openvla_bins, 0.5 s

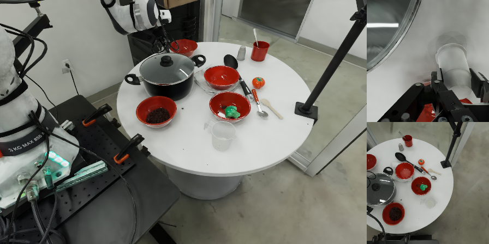R -99 -381 1023, 23 45 87, -78 -45 44, 40. Camera 594, -4 -65 -75

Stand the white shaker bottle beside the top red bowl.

124 134 138 128 128 128 0
